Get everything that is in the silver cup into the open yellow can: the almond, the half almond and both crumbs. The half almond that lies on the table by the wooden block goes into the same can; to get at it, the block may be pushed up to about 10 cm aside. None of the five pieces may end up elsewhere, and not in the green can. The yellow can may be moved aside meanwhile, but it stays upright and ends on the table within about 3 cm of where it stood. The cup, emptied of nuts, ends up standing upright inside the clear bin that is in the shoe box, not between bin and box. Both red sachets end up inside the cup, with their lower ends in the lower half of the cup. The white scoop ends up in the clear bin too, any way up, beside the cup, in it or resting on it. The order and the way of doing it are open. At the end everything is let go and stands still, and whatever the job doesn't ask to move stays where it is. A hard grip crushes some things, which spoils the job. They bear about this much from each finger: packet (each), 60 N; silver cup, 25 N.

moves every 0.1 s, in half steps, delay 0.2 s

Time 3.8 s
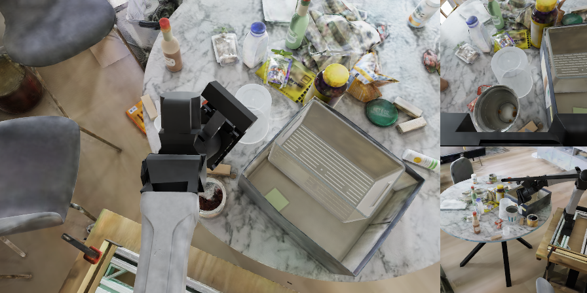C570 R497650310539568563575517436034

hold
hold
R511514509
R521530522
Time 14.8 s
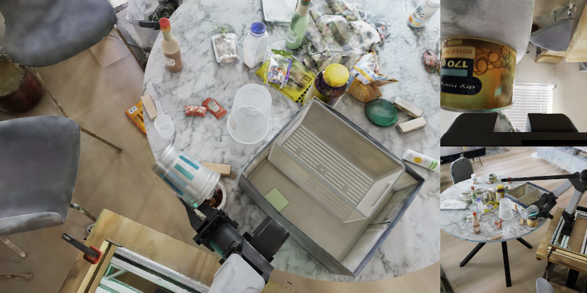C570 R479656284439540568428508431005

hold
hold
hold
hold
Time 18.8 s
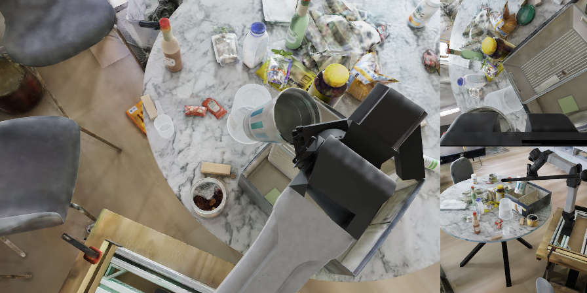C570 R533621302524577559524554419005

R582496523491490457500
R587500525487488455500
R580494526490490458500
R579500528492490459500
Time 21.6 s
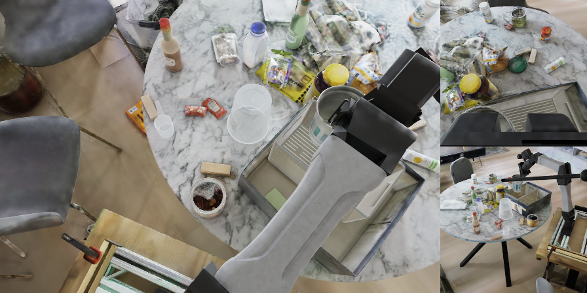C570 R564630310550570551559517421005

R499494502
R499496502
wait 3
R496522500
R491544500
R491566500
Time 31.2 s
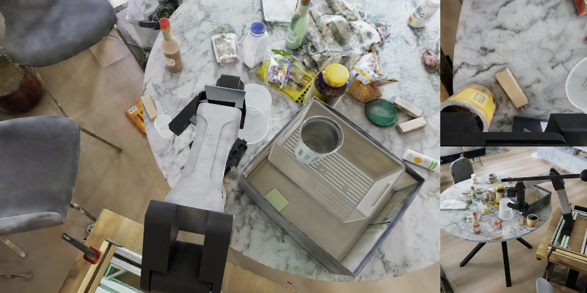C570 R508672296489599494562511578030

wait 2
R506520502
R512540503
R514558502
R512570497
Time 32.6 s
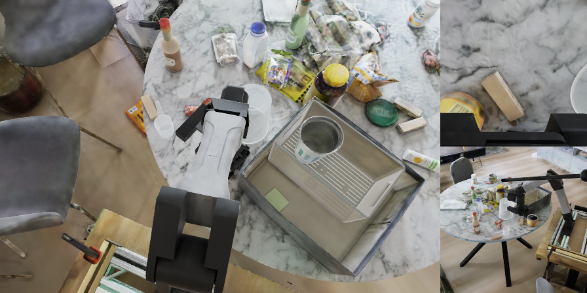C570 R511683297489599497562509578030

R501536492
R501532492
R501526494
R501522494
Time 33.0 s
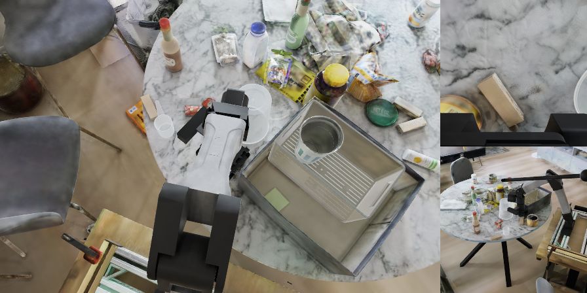C570 R511685297489599497562509578030

R500520491
R500520491
R500520491
R500520489
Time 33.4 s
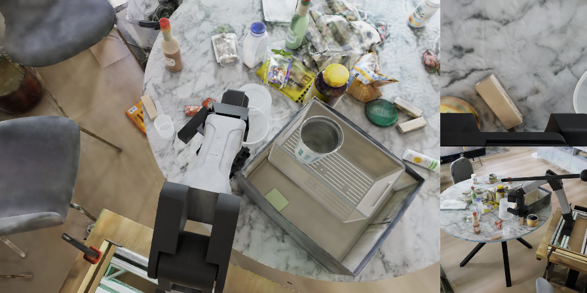C570 R511686297489599497562509578030

R500518491
R501510494
R501504498
R501504498
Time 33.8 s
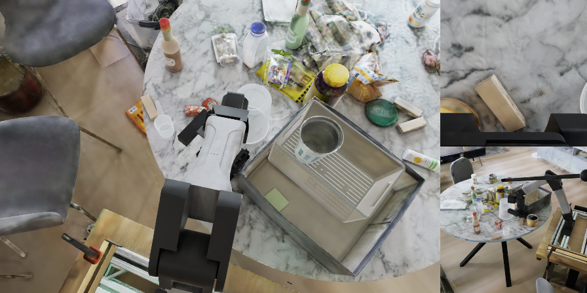C570 R511688296489599496562510578030

R501504498
R501504498
R501504498500500500495
R501504498500500500495
R499504497500500500492
R497504492497500501492
R497504492497500501495
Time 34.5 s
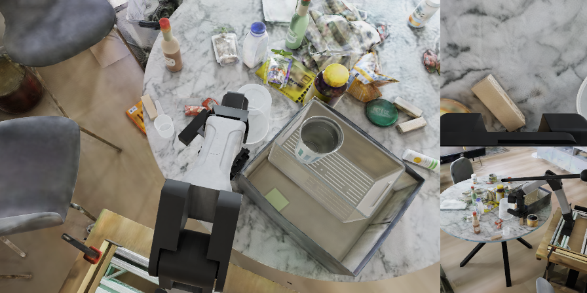C570 R512688297490599497562508578022

R493504486494500504494
R493504486494502504495
R493504486494502504494
R493504486494502504495
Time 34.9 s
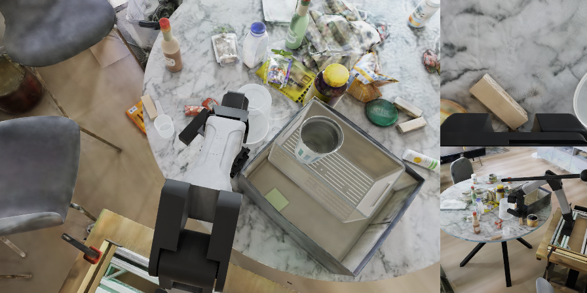C570 R512688297491600498562507578013

R493502486494502504495
R493502486494502504495
R493504486494502504506
R493504486494502504500
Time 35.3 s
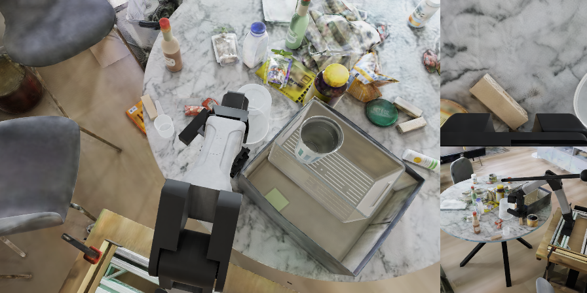C570 R512688297491600498562507578012

R493504486494502504500
R493504486494502504500
R493504486494502504500
R493504486494502504500
R493502486494502504500
R493504486494502504500
R487480490494502504500
R480458491494502504500
R474428495497500503500
R472400505
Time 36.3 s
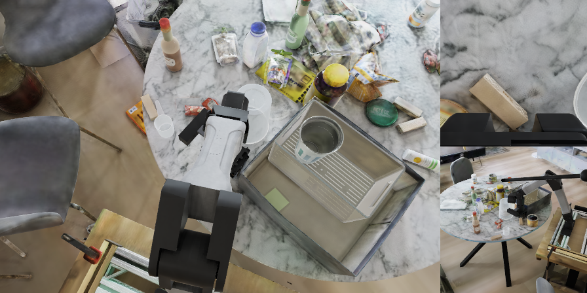C570 R512688297491600497562508578012

R473370517506500501500
R473348517511500500500
R468354503512500498500
R459372489510502498500
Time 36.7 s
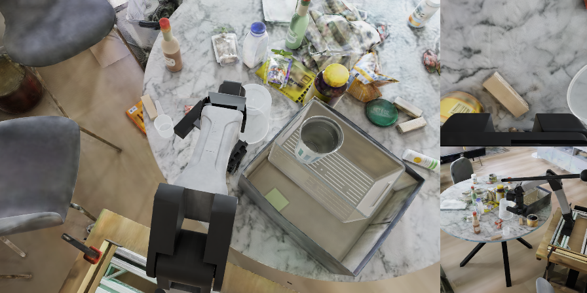C570 R510678299491599495561510579012

R449418458
R443452440
R450476424
R460484426
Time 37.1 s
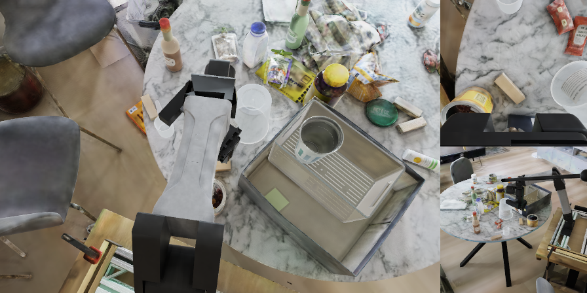C570 R505665299492600500560505580012

R470484443504506500500
R477482464509506500500
R481482479511506500500
R484484482511504500500
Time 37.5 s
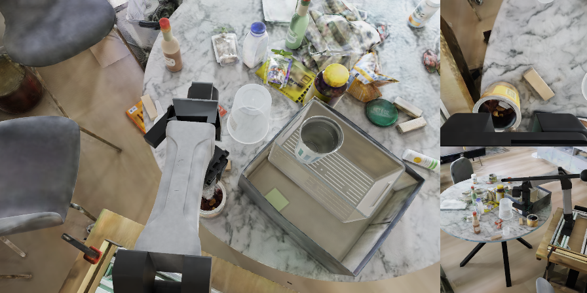C570 R499665286491599495561509579012

R487482485511504500500
R488482488511504500500
R488482488510502502500
R488484488510502502500
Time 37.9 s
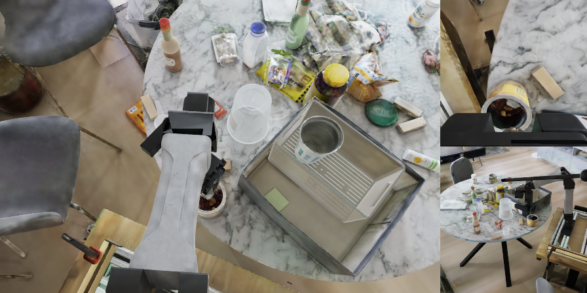C570 R498666282491600495562509578012

R486484487508502501500
R486482492510502502500
R488480497510502502500
R488478502510502502500
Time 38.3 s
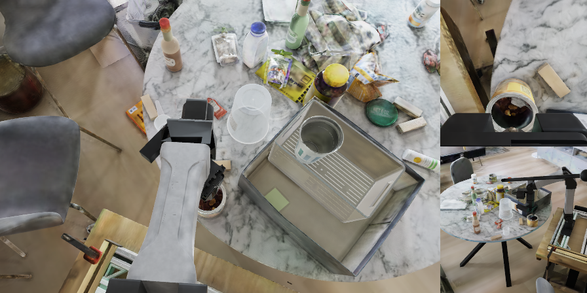C570 R497667280491600495562509578012

R490478502508502501500
R490478502508502501500
R490478502508502501500
R492480503508502501500
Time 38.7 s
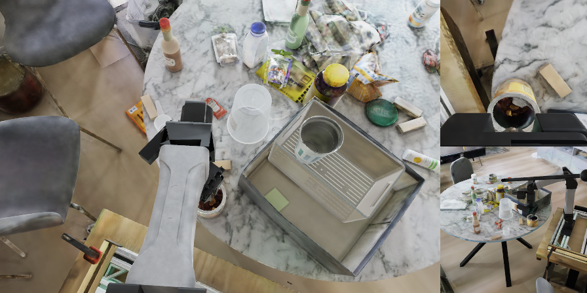C570 R497667279491600496562508578012

R495486502
R497494501
hold
hold
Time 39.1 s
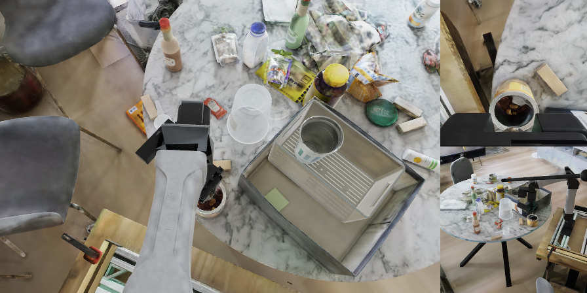C570 R496665279491600500563505578012

hold
R497516501
R497532503
R497546503
R498552499
R499544502
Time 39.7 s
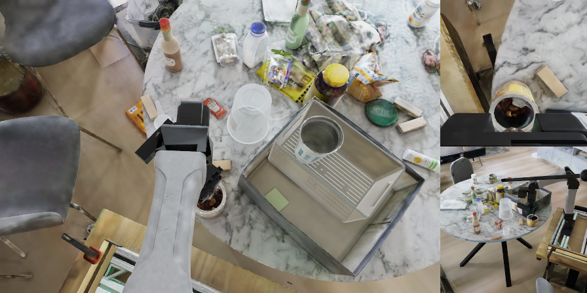C570 R496667280491600501563505578012

R500540504
R502538505
R501540503
R501536498
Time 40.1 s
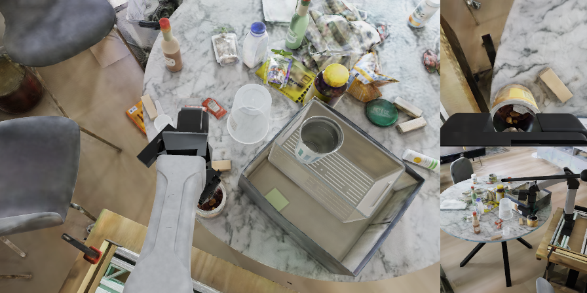C570 R495671280491600502563504578012

R501536498
R501534498
R502534496
R502532496494500499500
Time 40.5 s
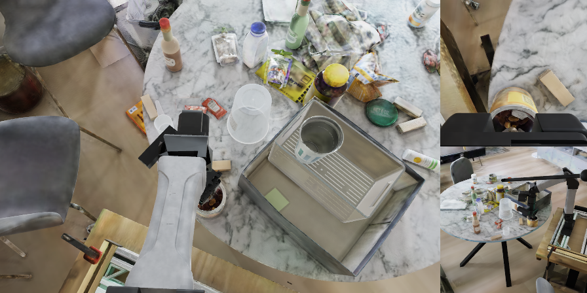C570 R495673280491600502563504578012

R502530496494500499500
R502526496494500499514
R501524494494500499513
R501522492494500499509
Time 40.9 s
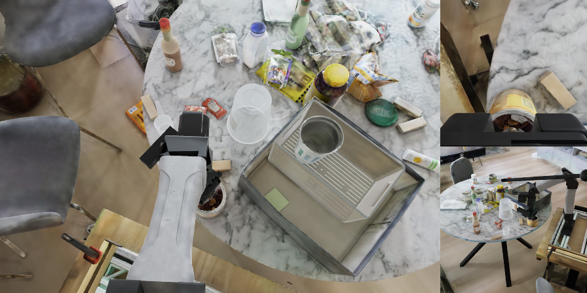C570 R495675281491600502563504578014

R501520492494500499500
R501520492494500499500
R501520492494500499500
R501518492
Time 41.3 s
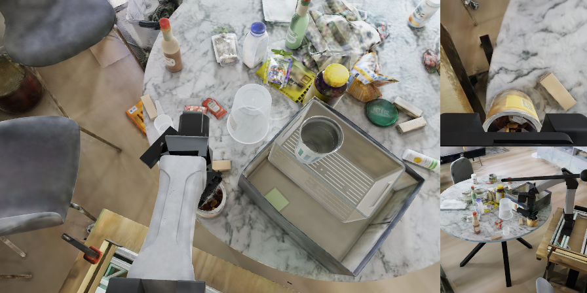C570 R495676281491600502563504578025

R502510496
R502504501
hold
hold
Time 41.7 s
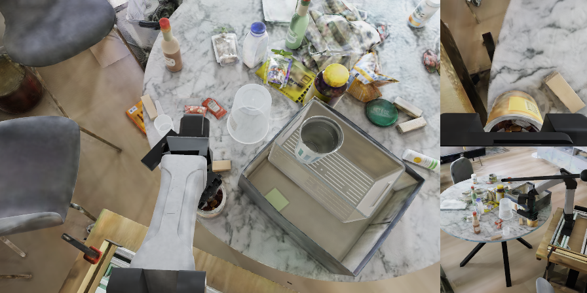C570 R495678279491600499563506578025

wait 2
R501474498
R501450498
R497420503
R492396509504502502500
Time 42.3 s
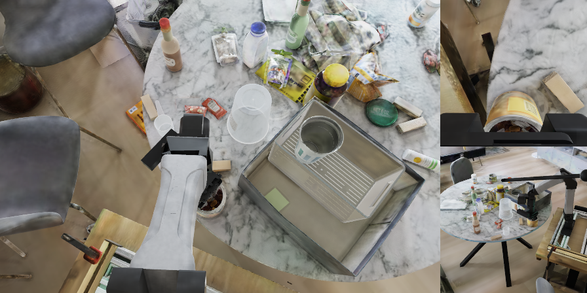C570 R495678279491600499563507578025

R473384521506510502540
R457382525505518504540
R447406536504524506531
R447440542501528507509
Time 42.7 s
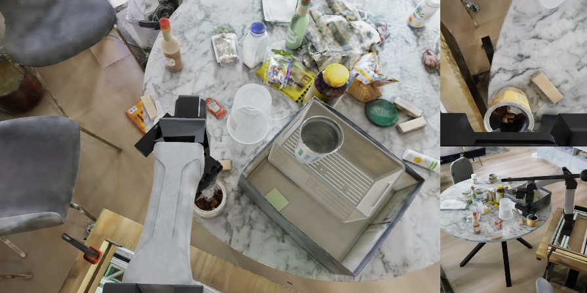C570 R494664285491600503564504577048

R450470539496530509500
R450488544496532509500
R450490555500532509500
R448492565505532509500
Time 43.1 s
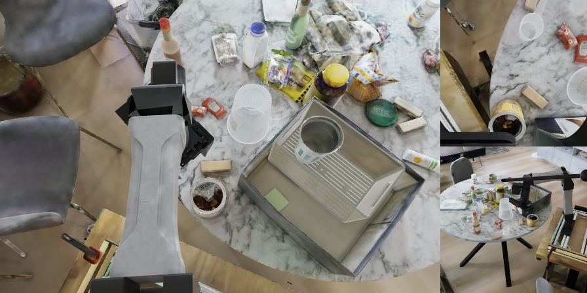C570 R485655294489599508572502569067

R448500569505532509500
R449506572507532509500
R450508574507532509500
R455512574509530508500
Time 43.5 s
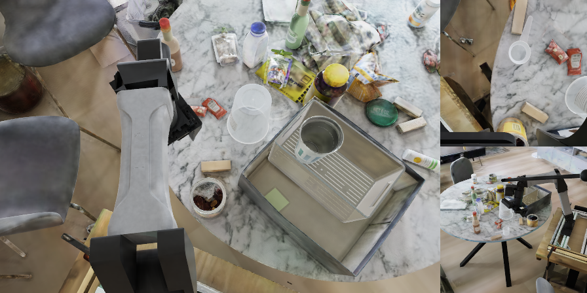C570 R477656305488599512581503558067

R459512569510528507500
R464510558510524507500
R472506549508520506500
R477504542508516506500
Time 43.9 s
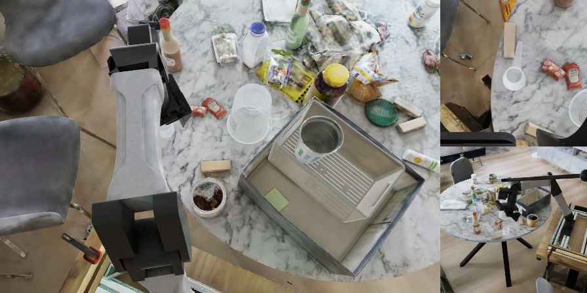C570 R470660316487598516588504547067

R482502536507514503500
R485502530507510503500
R486502527507508503500
R489502526506506501500
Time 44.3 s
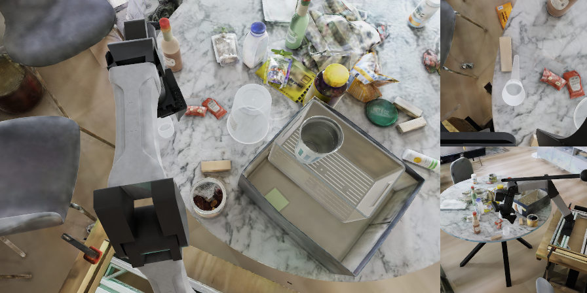C570 R467662321486597519591505540067

R489502526506506501500
R489502526506506501500
R490500522506506501500
R494496519506504501500
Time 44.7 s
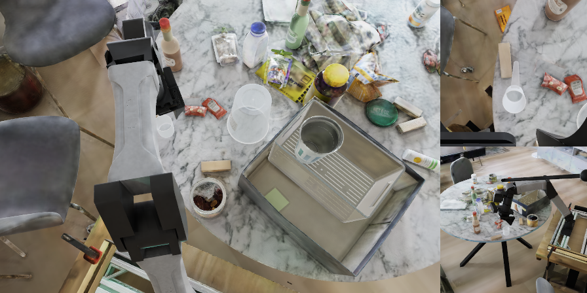C570 R465664323486597520592506538067

R497494516504502500500
R498492514
R497492512
R499494506
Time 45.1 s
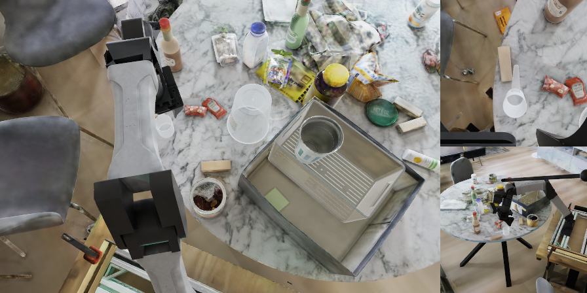C570 R464665325485597521593506536067

R500494504
R501496503
hold
hold
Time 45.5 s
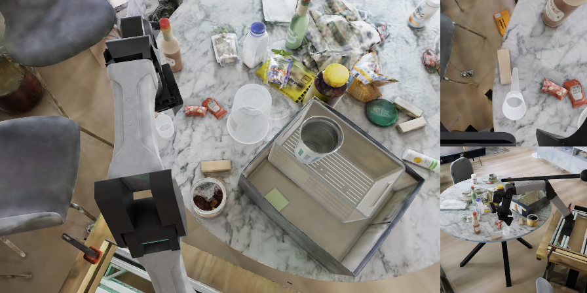C570 R464664326486596523593505536067

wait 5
R498522504
R499544508
R497562512
R497570512
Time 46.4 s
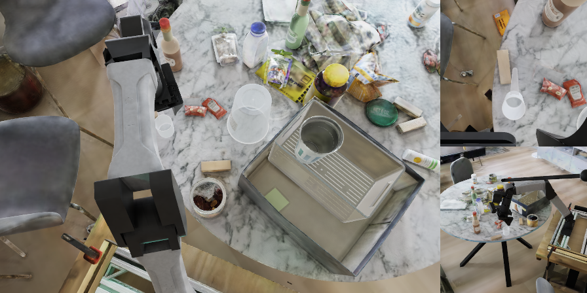C570 R464664326486596523593505536067

R496556514
R495544515
R495534517506500501500
R495532515506498501500
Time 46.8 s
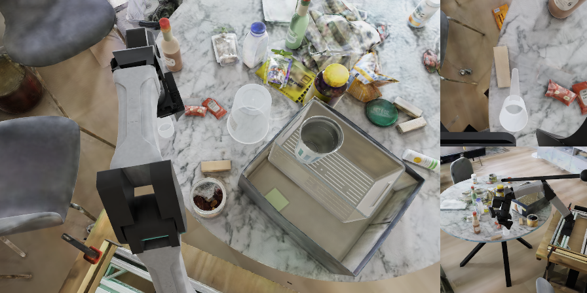C570 R464673326486597520593505536067

R496530509
R498530506
R499530506
R499530506
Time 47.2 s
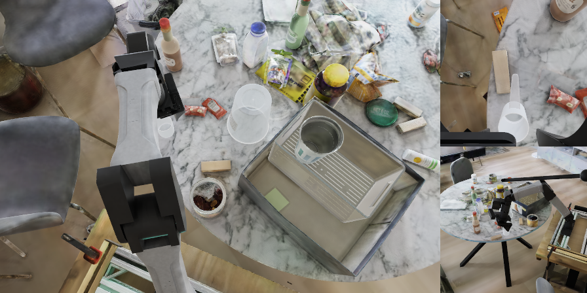C570 R463676328486597522593505536067

R499526506
R498524504
R499522502
R499520502
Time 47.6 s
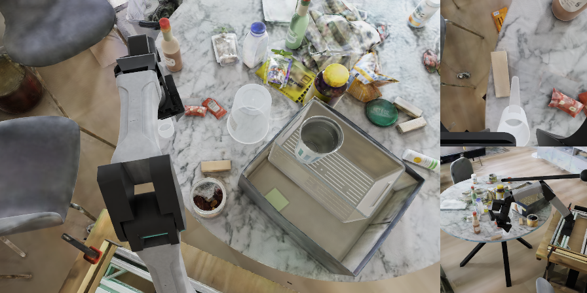C570 R463679329486596523593505537067

R500518500
R500514500
R500514500
R501514498
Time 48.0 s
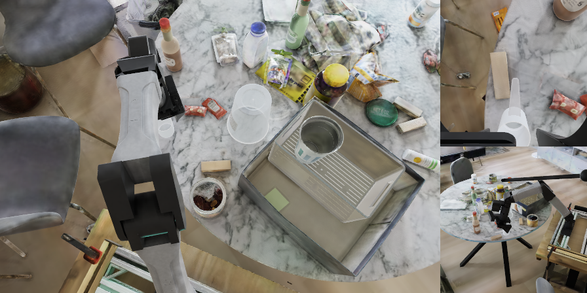C570 R463680329486596523593505537067

R501512498
R502506501
hold
hold
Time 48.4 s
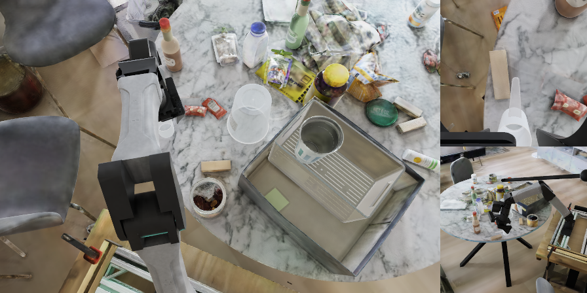C570 R463681328486596522593505537067

hold
R501500498500500500495
R501500498500500500495
R501500498499500502493
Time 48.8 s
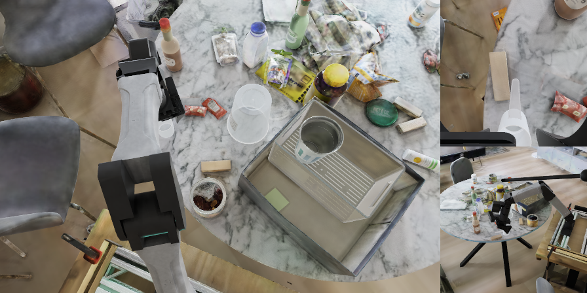C570 R463681329486596523593505537067

R501498498500500500493
R500498500500500500493
R500498500500500500493
R500498500500500500495
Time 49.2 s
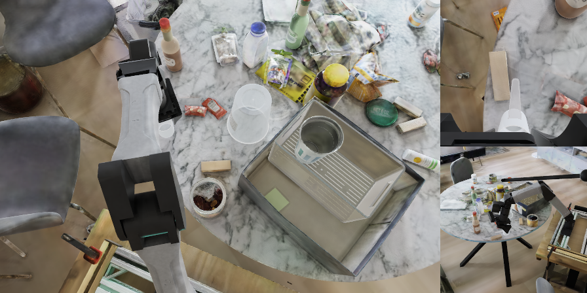C570 R463682329486596523593505537052

R500498500500500500493
R500498500500500500493
R500498500500500500495
R500498500500500500493
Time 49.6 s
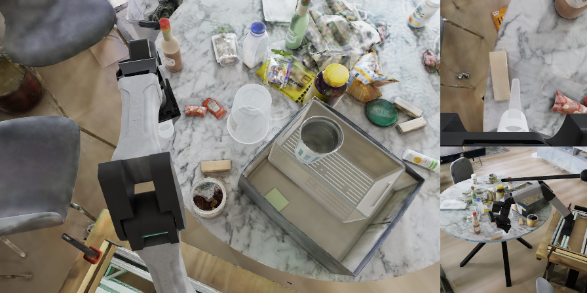C570 R463682329486596523593505537045

R500498500500500500507
hold
hold
hold
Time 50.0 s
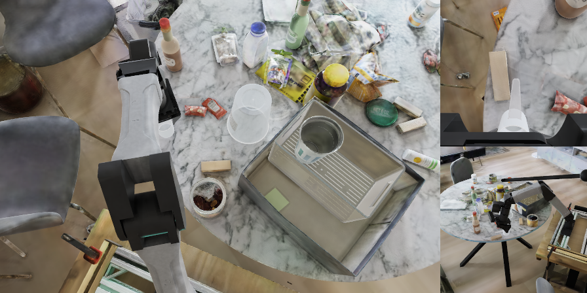C570 R463682329486596523593505537044

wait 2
R500470500
R500444500
R516414498502506501500
R532400492504510502500
R561392474502520501500
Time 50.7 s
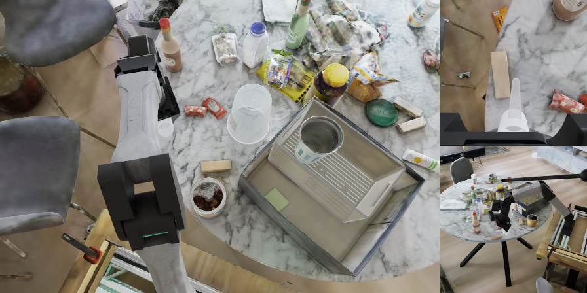C570 R463677329486596523593505537044

R587376461504528502500
R606362457508538501500
R577386468510530502500
R574392465511530500500
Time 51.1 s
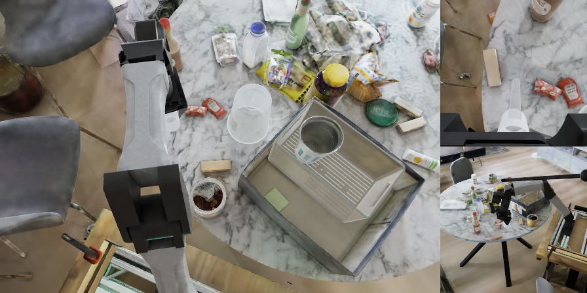C570 R471666327488596523595505529044

R581404459509532500500
R595402448506538501500
R599404449507540499500
R597408453510540498500
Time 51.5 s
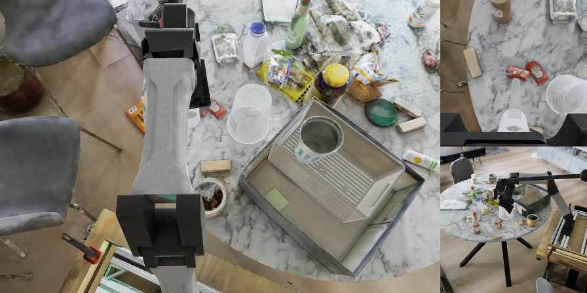C570 R483653323492596528599504514044

R581420455510534498500
R552442461507524499500
R551452463506524501500
R562454464506526501500
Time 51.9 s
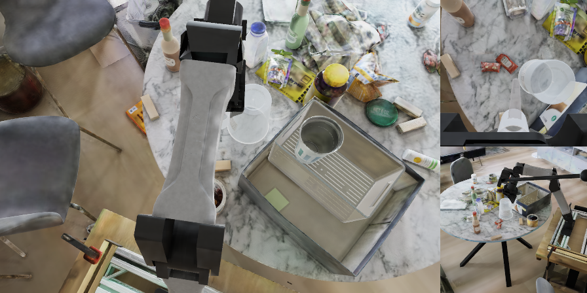C570 R499643318499595532600503495044

R574452460507530499500
R565452467510528498500
R565456467510526498500
R565458465510526498500
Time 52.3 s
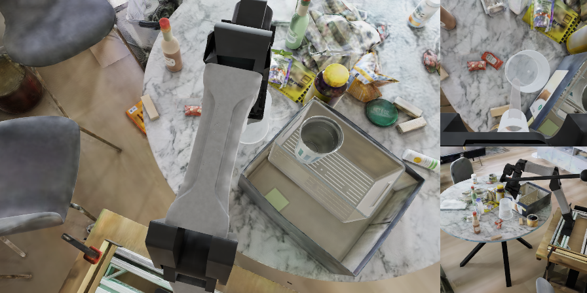C570 R509640314502595531598503483044

R573460462510530498500
R560462467508526497500
R565462467510526498500
R566462468510526498500
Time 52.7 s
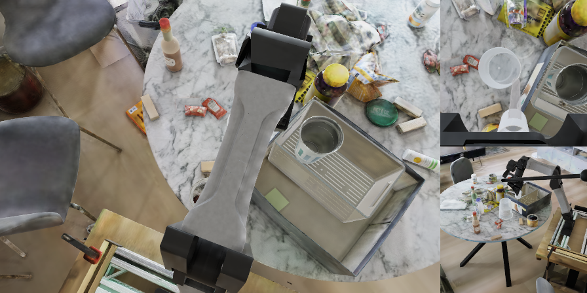C570 R520639310507595531595503470044

R573468467510528498500
R558472471508524497500
R561482470505524498500
R565488472504526500500
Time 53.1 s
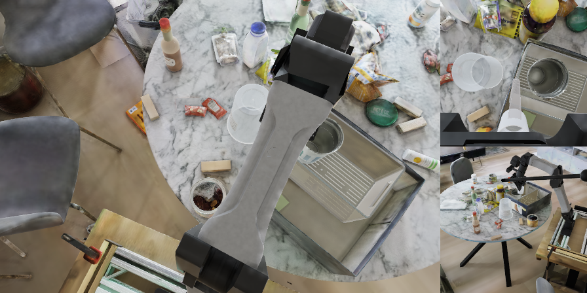C570 R531636306512594532591503458044

R576490472504528500500
R562498477504524500500
R566510474501524503500
R566516474501524503500
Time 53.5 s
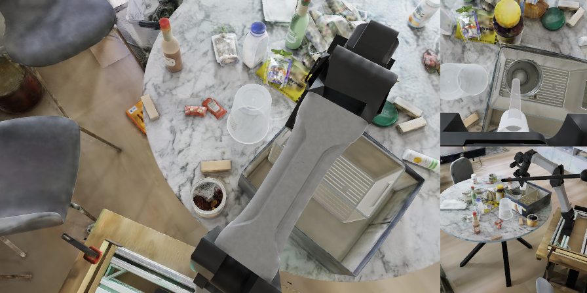C570 R542634302517593533585503447044

R576520476501528503500
R561514481502524501500
R563514481504524500500
R557516485504522500500
